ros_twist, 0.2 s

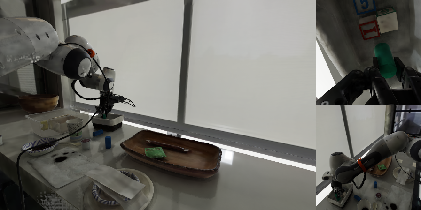R 727 391 83, 5 27 -96, -99 10 -3, 29. Camera 1 -468 407, 85 49 -21, 50 -86 3

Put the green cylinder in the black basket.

twist: {linear: {x: -0.001, y: 0.002, z: -0.016}, angular: {x: -0.01, y: -0.03, z: 0.00}}
gripper: {position: 0.000}
